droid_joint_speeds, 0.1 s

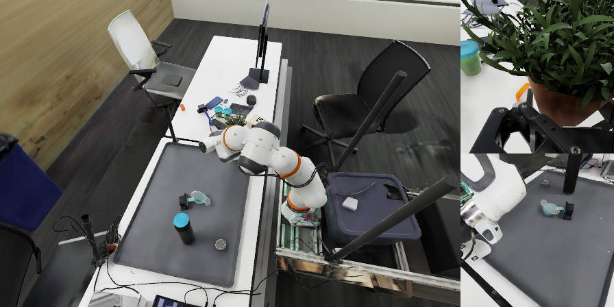R joints 19 37 -48 -120 -51 128 -48, 410 -420 121, -42 -81 -42, -89 45 2, 77. Camera 261 591 1258, 11 -59 -80, -98 -19 1

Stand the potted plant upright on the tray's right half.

[0.10, 0.07, 0.16, 0.14, 0.19, -0.22, 0.02, 0.58]
